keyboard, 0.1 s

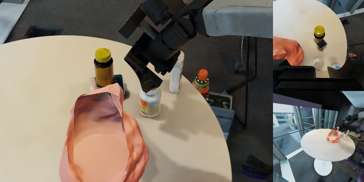R 40 698 666, -49 84 23, 43 1 90, 71. Camera 818, 0 74 67, 100 0 0

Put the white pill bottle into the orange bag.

> f3 x1
